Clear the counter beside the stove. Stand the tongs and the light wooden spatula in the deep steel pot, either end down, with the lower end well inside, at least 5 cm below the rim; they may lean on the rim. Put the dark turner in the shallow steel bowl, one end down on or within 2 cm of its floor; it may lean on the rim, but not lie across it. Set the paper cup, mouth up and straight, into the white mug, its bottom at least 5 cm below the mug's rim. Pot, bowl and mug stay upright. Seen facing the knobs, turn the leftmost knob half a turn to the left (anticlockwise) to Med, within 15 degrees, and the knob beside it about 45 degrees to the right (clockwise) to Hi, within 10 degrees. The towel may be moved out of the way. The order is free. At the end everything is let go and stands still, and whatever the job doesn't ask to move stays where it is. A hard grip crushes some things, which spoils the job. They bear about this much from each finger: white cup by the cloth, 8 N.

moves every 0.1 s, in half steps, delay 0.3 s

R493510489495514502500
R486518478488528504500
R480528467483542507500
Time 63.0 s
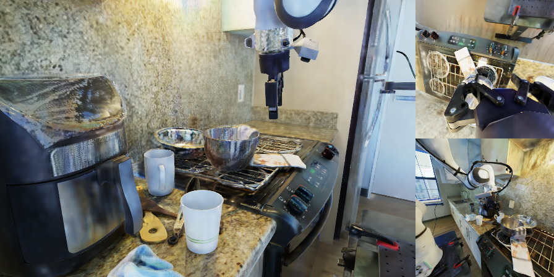C515 R548530425516597521464525410085e622422337

R477530462479548505500
R476532460477552505500
R474530459477552505500
R474530459475552504500
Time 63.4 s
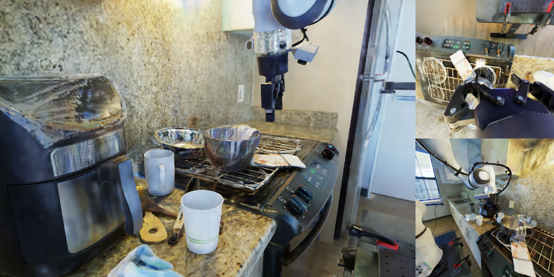C515 R546532422514598514452519414085e620422339

R475530457475552504500
R475528457475552504500
R477528458475554504500
R479528459475554504500
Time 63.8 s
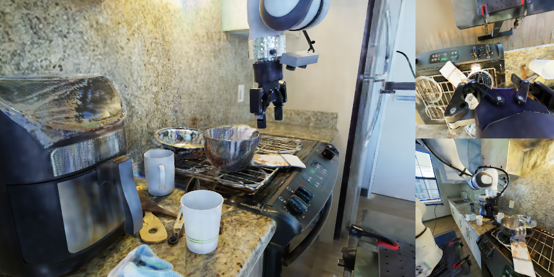C515 R542537417512599500432508427085e616423342

R480528461475554506500
R480528461475554506500
R480528461476552507500
R480528461477552505500
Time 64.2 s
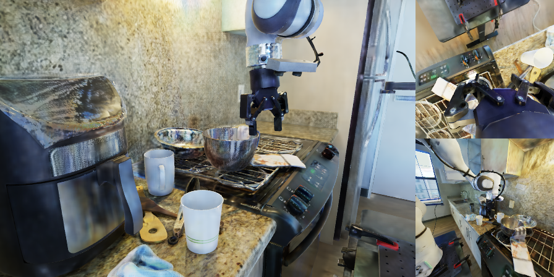C515 R538542411506599486415498447085e612423345

R480530461478554507500
R480534459478554507500
R482536460478554507500
R484538461480554508500
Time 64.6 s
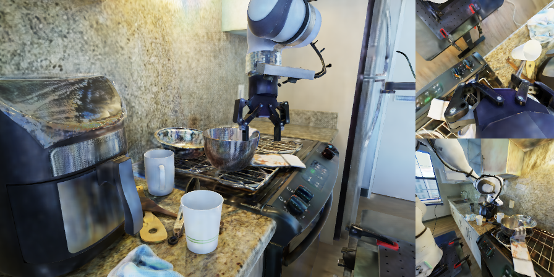C515 R534546405497597474405490471085e610424347

R484536462480554508500
R484536462481556506500
R484536462481556506500
R484536462481556506500
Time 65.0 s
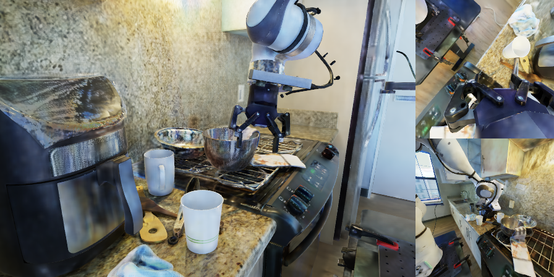C515 R530551399486593465401484498085e608424349

R482536460481554506500
R483534458481554506500
R481534457479554505500
R483534458479554505500
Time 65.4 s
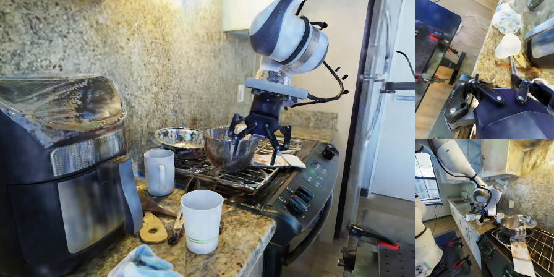C515 R526555395472588461405481526085e607424350

R483534458480554503500
R485536459480554503500
R485536459480552503500
R485536459480552503500
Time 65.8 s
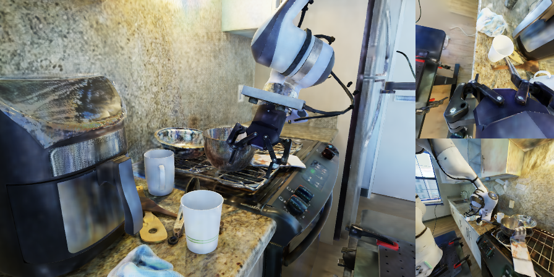C515 R522560389457581460416481551085e606425350

R486536461482552504500
R486536461482550504500
R488536462483548505500
R497526473489534502500
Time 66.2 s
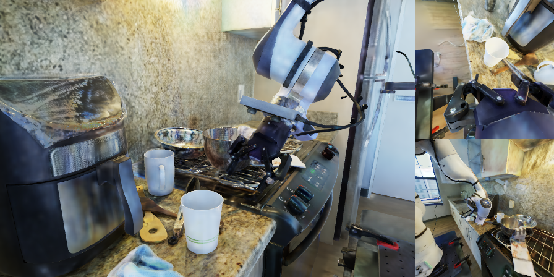C515 R518564384444575464434486574085e603425350

R500524477489530502500
R498520480491530501500
R498518480490530503500
R500516481494522500500
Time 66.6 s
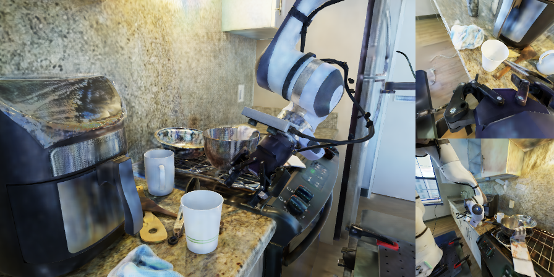C515 R515569379435570471453492588085e600426351

R502516482494518500500
R503514484496518501500
R502514484496518501500
R502516482494518500500
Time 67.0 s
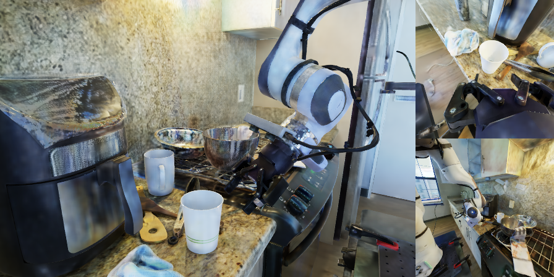C515 R513571377430567477465496594085e597427351

R504514482494516500500
R507510486496510499500
R508506490500506500500
R509502493
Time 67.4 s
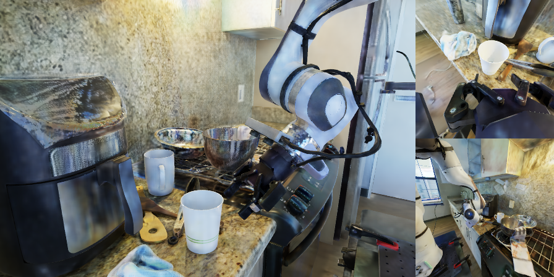C515 R511573375427566481474499597085e596427351

R509500493
R509500493
R509500493
R509498493
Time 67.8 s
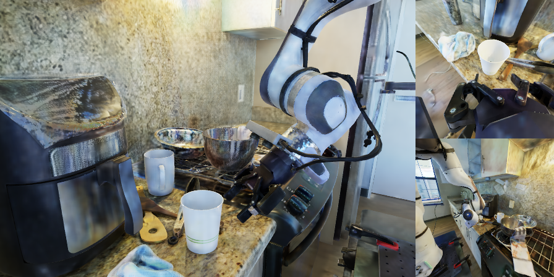C515 R511574375426565483477500597085e595428352

R506496494
R505494498
R502494501
R501492503
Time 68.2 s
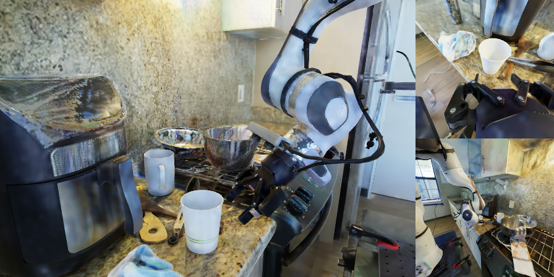C515 R512575374426566483478500597085e595428352

R499492502
R502494501
hold
hold
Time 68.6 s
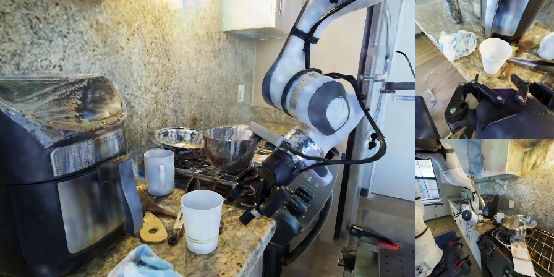C515 R512575373427566483478500597085e595428351

hold
hold
hold
hold
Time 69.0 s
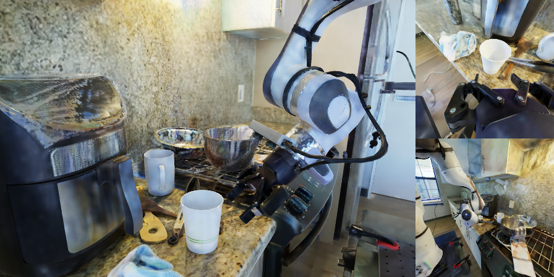C515 R512574374426566483478500597085e596427351

R479512499
R459522496
R443530493
R432538493
R434544494
R439546498
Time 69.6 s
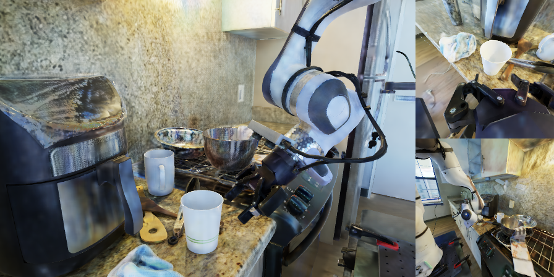C515 R511573373426565484478500598085e595428351

R447544500
R454540503
R462534506
R468530506
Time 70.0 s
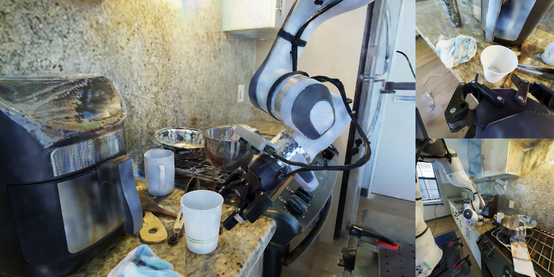C515 R504575370426565483478500598085e590430352

R475526506
R478524507
R483522507
R485520507
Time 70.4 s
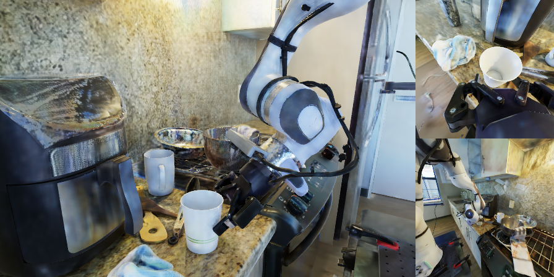C515 R499578370426565483478500598085e585432353

R487520506
R487520506
R489520507501500498495
R489520507501500498495
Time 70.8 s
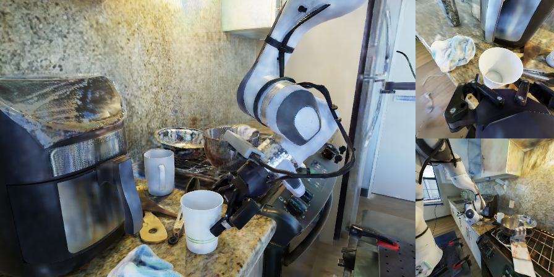C515 R498578370426565483478500598085e584432354

R490518505
R492514504
R497508503
hold
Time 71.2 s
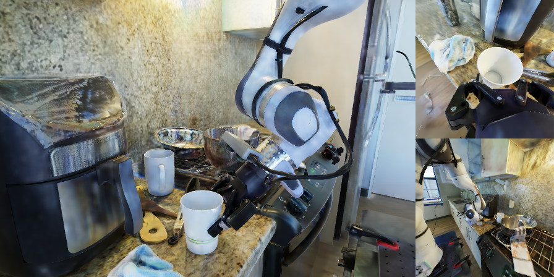C515 R497579370426565483478500598080e583433354

hold
R502494501
R502494501
R502494501
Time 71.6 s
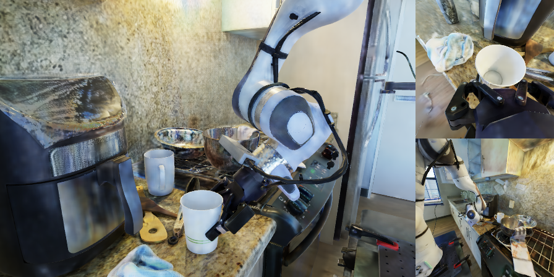C515 R496582370427566483478500598080e581434355

R502488501
R502484501
R503478499
R503472499
R503468497
R504464495
R506452494
R507442492
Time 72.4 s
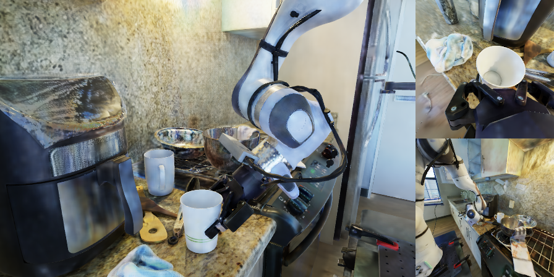C515 R496580371427566484478499598080e582434355

R510420489
R515402488
R517384487
R519374488
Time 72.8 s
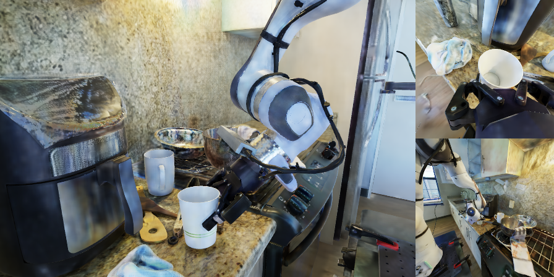C515 R494577372426566485479498598080e584432353

R520404486
R522438485
R523472483
R523494483495498496500
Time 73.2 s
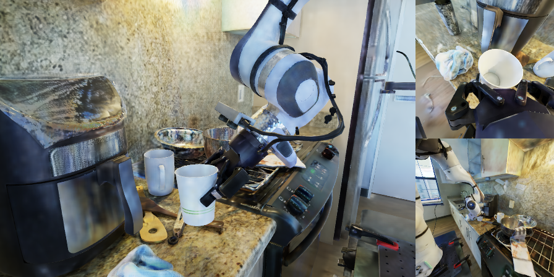C515 R493561373426566485479498598080e595427347

R518502485495496496500
R515500486495496496500
R510496489
R505494491
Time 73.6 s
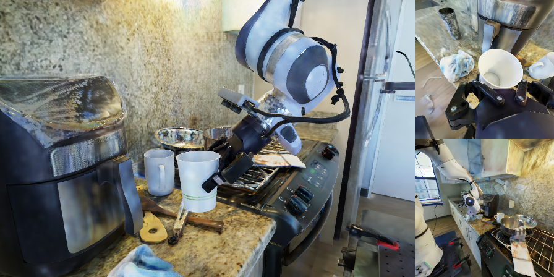C515 R495556372426565485479498598080e601425344

R502492494
R499494496
R499496497
hold
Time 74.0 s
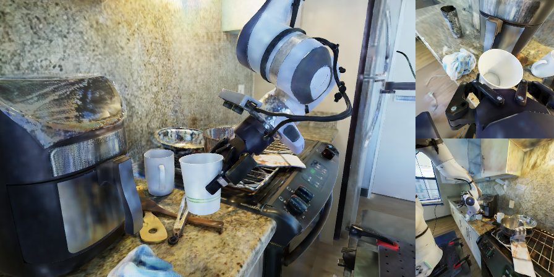C515 R496556371427567483478500598080e601425343

hold
hold
hold
hold
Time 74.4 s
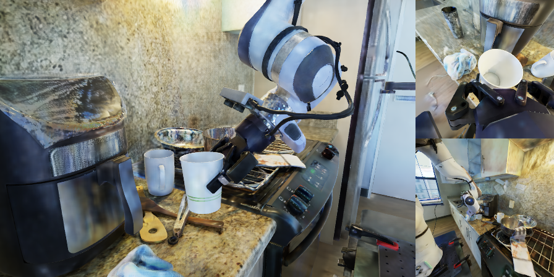C515 R496556371427567483478500597080e602424343

hold
hold
hold
R489494524500504500500
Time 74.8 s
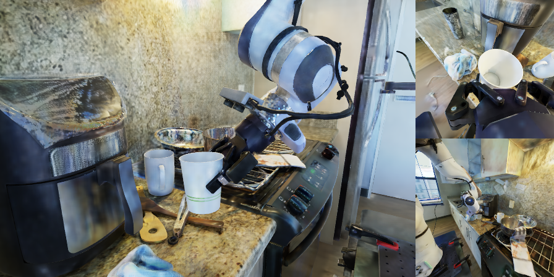C515 R496555370427566483477500597080e602424343

R477484547500508500500
R465476568499510502500
R454472583499512502500
R449476590500514500500
R446482593501514498500
R446488593501514498500
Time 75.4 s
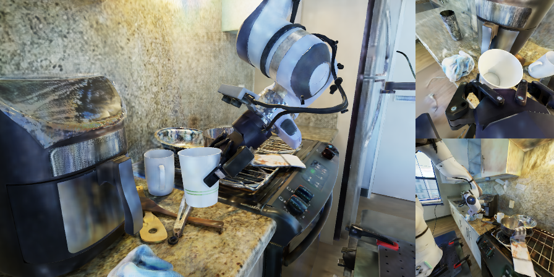C515 R495553375426566484479501598080e602425344

R445490595501514496500
R445490595503514497500
R445488597504514495500
R445486597504514495500
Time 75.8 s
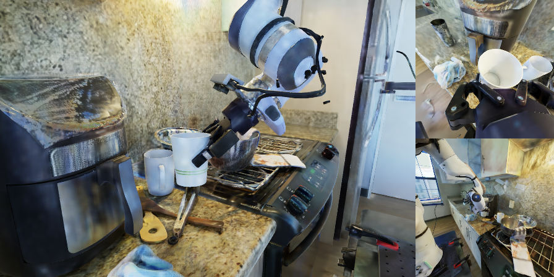C515 R489548385424564487484501599080e601425346

R445484597504512495500
R445486597504512495500
R444488599503512497500
R444494599503512497500
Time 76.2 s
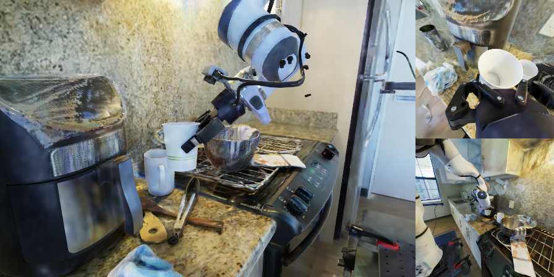C515 R483543397424564490489502599080e597427349

R443500601503512497500
R441508602503512497500
R440514600501510496500
R451518578501508496500
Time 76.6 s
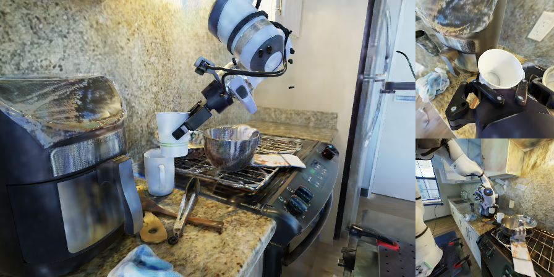C515 R477539409424564493492501600080e594428353

R454522571501508496500
R457522563503508499500
R459522562503506499500
R464520555503506499500
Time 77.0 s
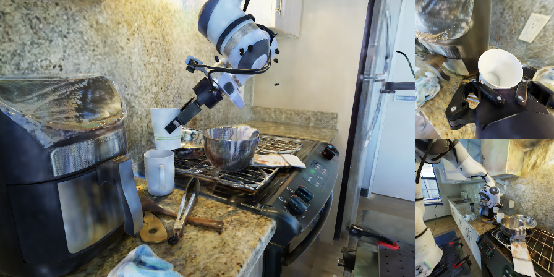C515 R471538420424565496496501600080e588432357

R468520550503506499500
R470518543
R472518539
R474518538
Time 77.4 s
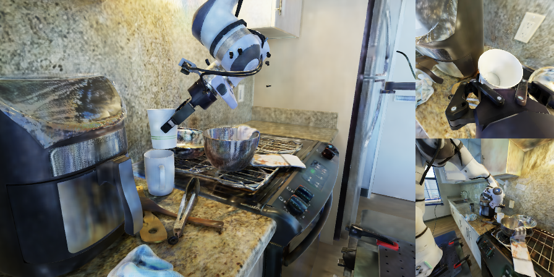C515 R468539426424566497497501600080e585434360

R475518536
R477518534500504500500
R478516533
R481516525
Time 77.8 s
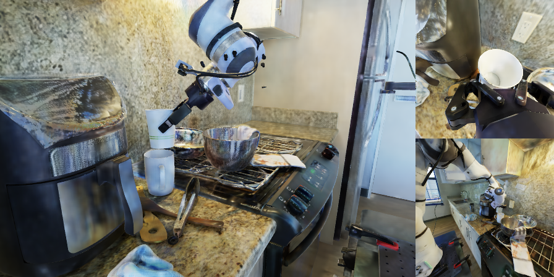C515 R466540429425566498498501600080e583436362

R483514519
R484512516
R485512514
R487512512
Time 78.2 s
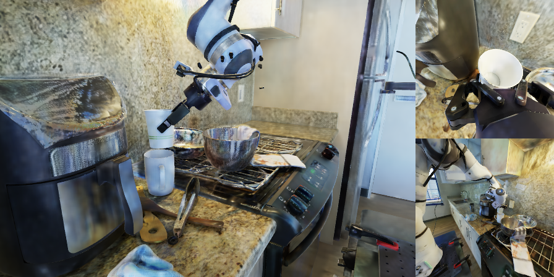C515 R465541432425566499499501600080e581437363

R488512511
R492510510
R495504507
hold
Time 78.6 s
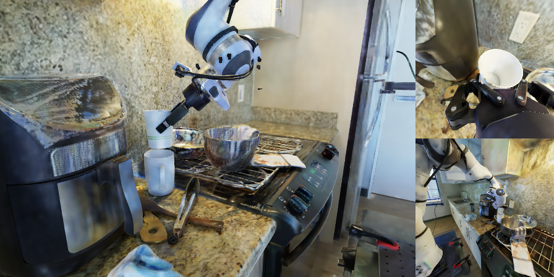C515 R464542433424566499499501600080e580438364

hold
R501496496
R501498496
R501498496
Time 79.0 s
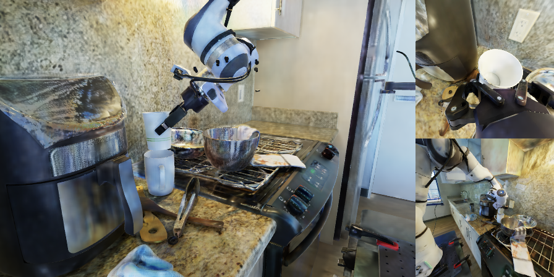C515 R462543434425566499500501600080e579440365

R501498496
R501498496
R501498496
R503498497
R503498497
R503498497
R503498497
R501508504
R496518511
R497534509
R498548506
R499560504
R496562505
R497552508
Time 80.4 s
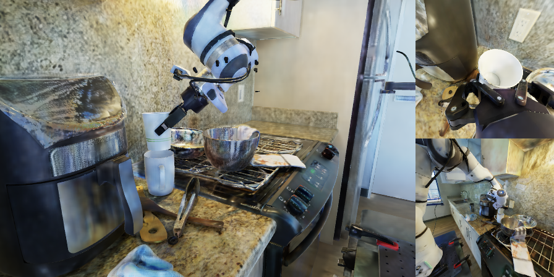C515 R462544434425566499500501600080e578440365

R495544509
R494536511506502502500
R492532512506502502500
R492530512506502502500
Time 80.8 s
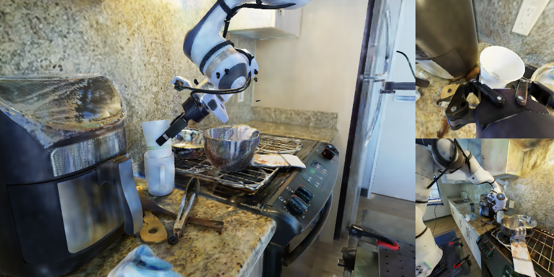C515 R463551433425566498500503600080e576442367

R491530514
R491530514
R489530513
R489526513506500502505
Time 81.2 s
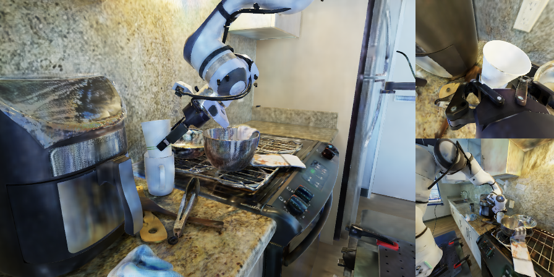C515 R464555432425566498500503600080e575443368

R489520513506500502505
R488514515
R490512516
R490510516
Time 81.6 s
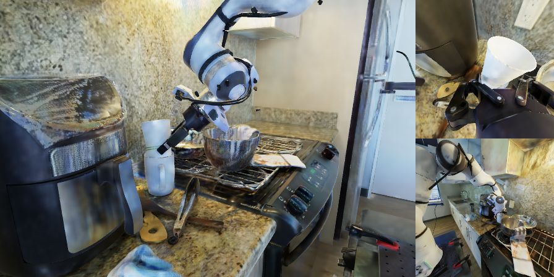C515 R464557432425566498500503600083e575444369

R493510513
R495508509
R496506505
hold
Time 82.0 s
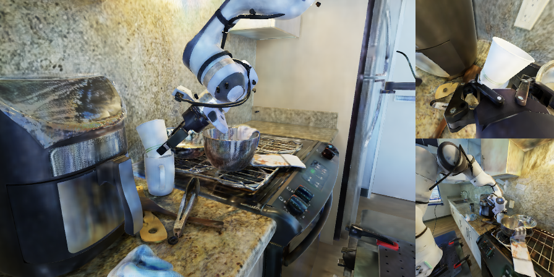C515 R463558433425566499500501600085e574445369

hold
hold
hold
hold
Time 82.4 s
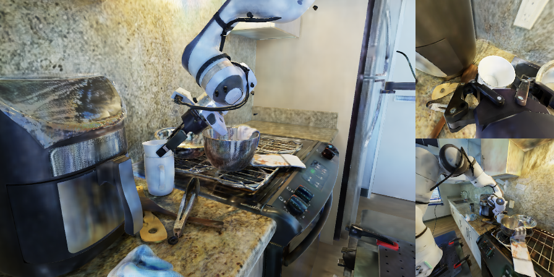C515 R462559434424565500500500600085e573446370

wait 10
R518496498
R532496499
R552492497
R567490496
R586478490501500498500
R597468483
R595462459503506492461
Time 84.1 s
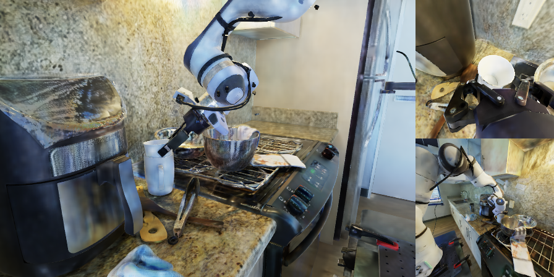C515 R464559435424565501501500600085e573446370

R589458434505512487461
R587464416509518482464
R586470405508520477474
R592482407505520479483
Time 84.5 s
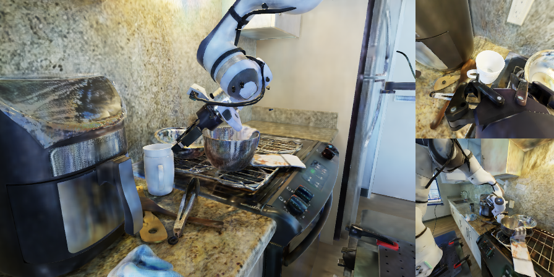C515 R475556436426567505505498600077e580440367

R599492418502520482493
R604502435500520487500
R606508446498518489500
R607514455499514491500
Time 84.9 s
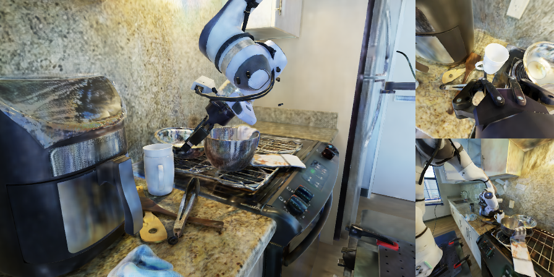C515 R485553425434574516515492599045e586433358

R603516460498512493500
R602518464498510495500
R600518469497510497500
R598520473497510497500
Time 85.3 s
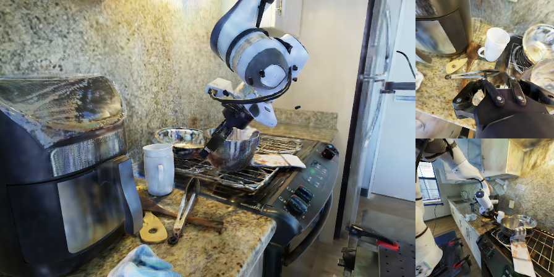C515 R499555418441578522525492596045e591429353

R597520477496510499500
R597520479496508499500
R594520480496508501500
R591518481495508502500
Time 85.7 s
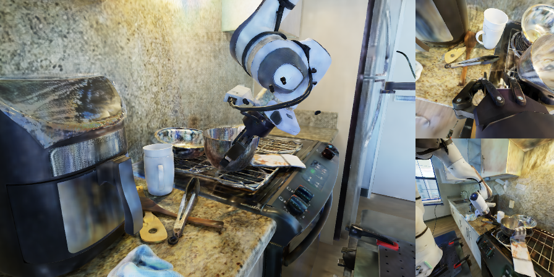C515 R513560414446580524532493595045e595428351

R589518483494508504500
R588518484494506504500
R586518484495506507500
R584520483495508507500
